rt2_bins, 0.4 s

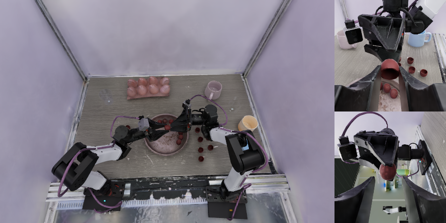R 273 -27 217, -6 100 0, 0 0 -100, 47. L 258 11 222, 31 -94 17, -95 -31 0, 28. Camera -105 -13 1002, 50 2 -86, 5 -100 0

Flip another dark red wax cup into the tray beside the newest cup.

0 126 136 128 128 128 128 117 128 128 128 128 128 127 188
